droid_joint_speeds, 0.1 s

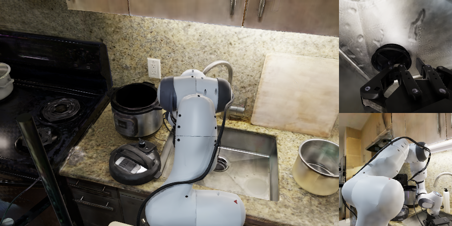R joints 11 42 1 -117 59 161 -111, 571 132 25, 13 31 -94, -92 39 1, 28. Camera -416 -33 1098, 76 18 -62, 23 -97 0

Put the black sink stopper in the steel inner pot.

[-0.03, 0.03, 0.03, 0.03, 0.04, 0.01, -0.04, 0.70]
